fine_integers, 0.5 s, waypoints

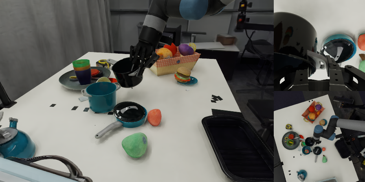R 640 -201 142, 30 35 -89, -82 58 -4, 24. Camera 507 404 403, 19 -85 -49, -98 -21 -1
63993,-20054,14227,-12479,23805,2508,2389

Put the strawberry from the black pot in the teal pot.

62463,-20221,12060,-10511,22427,3644,7
